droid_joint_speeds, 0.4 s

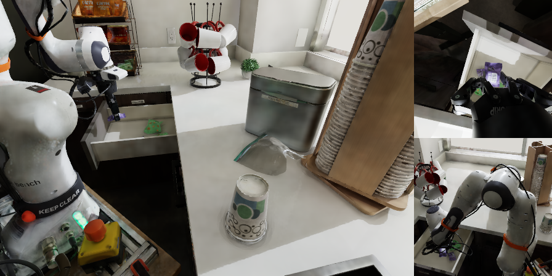R joints 25 3 14 -146 -5 149 66, 353 285 -9, 1 -2 -100, 39 92 -2, 46. Camera -64 -502 407, 68 48 -55, 58 -81 0

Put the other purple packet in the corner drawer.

[0.02, 0.34, -0.07, 0.03, -0.27, 0.29, 0.14, 0.48]
